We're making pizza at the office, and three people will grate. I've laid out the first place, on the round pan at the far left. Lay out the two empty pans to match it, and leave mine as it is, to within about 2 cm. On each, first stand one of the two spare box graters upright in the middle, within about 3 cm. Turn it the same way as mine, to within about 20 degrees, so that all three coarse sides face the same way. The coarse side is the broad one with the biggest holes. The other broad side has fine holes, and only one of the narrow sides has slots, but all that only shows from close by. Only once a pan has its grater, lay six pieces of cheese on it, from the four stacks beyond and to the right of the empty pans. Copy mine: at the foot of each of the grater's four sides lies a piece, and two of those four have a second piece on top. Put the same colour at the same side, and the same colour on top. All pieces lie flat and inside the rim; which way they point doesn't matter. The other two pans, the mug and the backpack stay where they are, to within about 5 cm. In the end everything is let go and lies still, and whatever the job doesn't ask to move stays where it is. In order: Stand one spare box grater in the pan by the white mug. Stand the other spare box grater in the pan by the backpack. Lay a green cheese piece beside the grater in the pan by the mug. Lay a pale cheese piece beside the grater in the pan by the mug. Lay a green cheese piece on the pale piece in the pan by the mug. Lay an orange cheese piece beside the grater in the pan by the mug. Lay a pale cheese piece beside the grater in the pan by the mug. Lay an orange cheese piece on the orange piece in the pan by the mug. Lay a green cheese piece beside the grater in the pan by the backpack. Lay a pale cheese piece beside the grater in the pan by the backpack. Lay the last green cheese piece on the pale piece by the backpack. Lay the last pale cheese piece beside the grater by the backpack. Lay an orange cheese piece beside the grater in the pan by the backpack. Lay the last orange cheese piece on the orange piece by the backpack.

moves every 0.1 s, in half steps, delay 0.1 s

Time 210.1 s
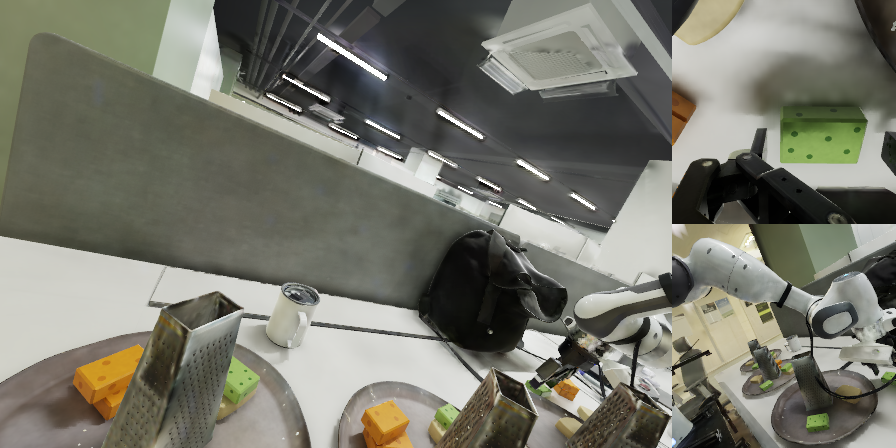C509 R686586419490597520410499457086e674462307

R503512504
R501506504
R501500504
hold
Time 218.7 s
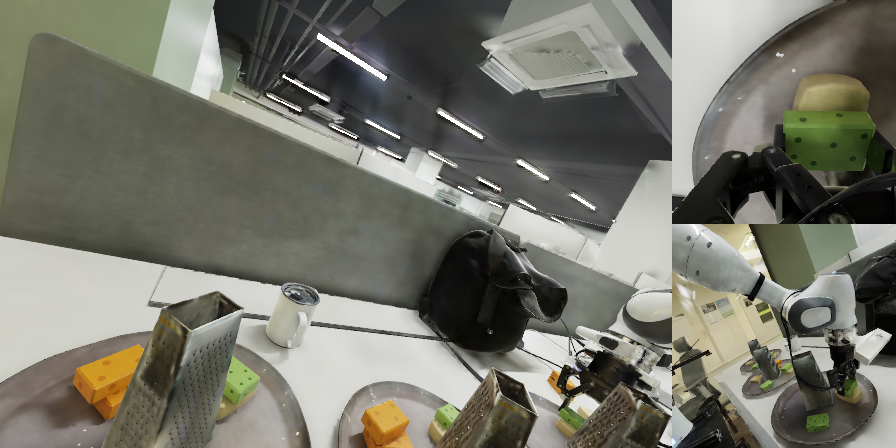C509 R678582384480597489546499411061e690448294

R501502494
R501500494
R501498494
R501498494
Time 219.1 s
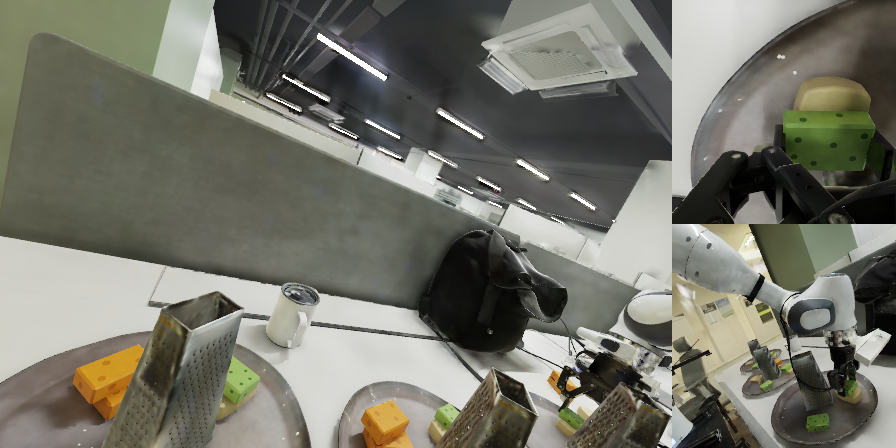C509 R679582384480597490547500412061e690448294

R501498494
R501496494
R501496494
R499498494
R499498496
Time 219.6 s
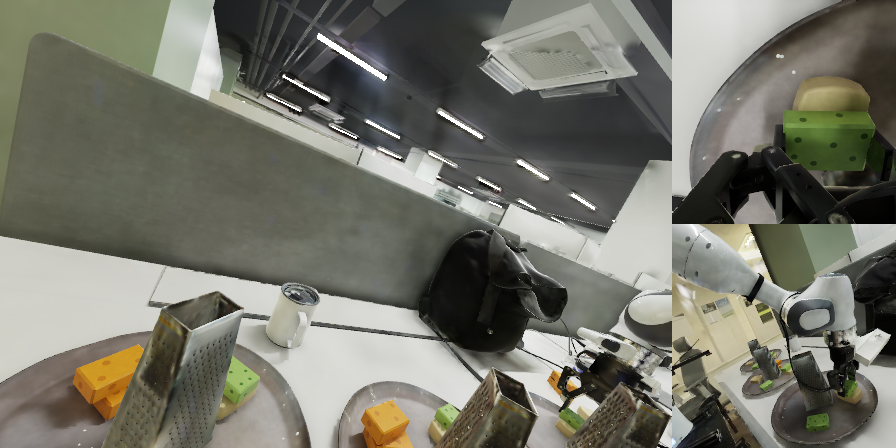C509 R679582383480597490548500412061e690448293

hold
hold
hold
hold
R498498500498500500520
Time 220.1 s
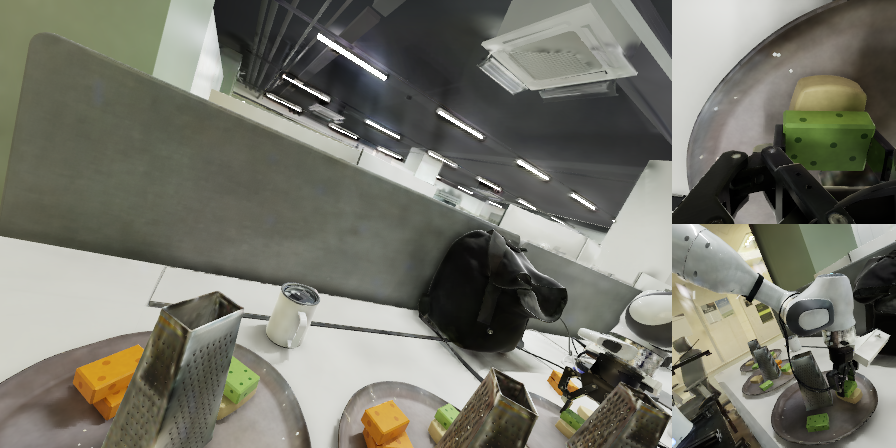C509 R679582383480597490548500412061e690448293

R498498500498500500520
R498498500498500500520
R500496502498500500513
R500478502
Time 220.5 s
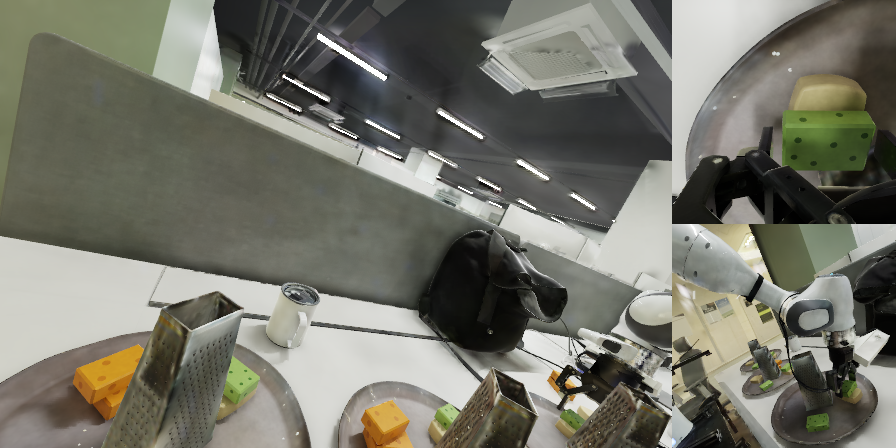C509 R679582383480597489548500412079e690447293

R500462502
R512438510500510500500
R521420516500518500500
R539424523500534500500
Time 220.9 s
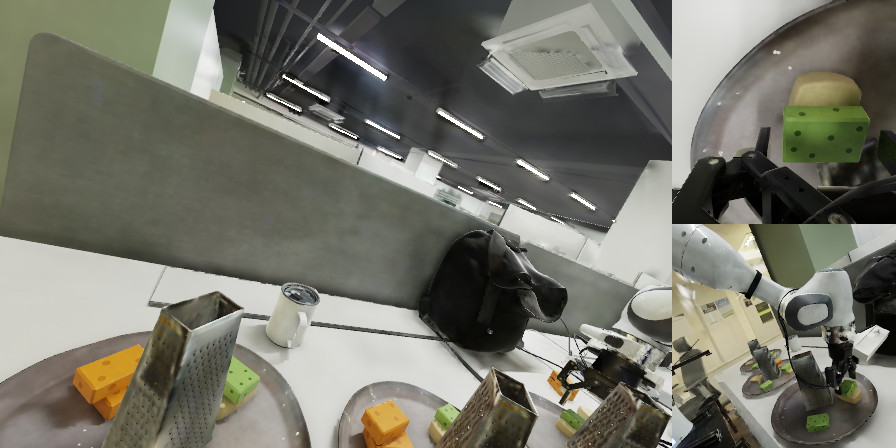C509 R680578383481598490547500412081e689446292

R550436529500546500500
R558460536500552502500
R563480541500556502500
R565498545500556502500
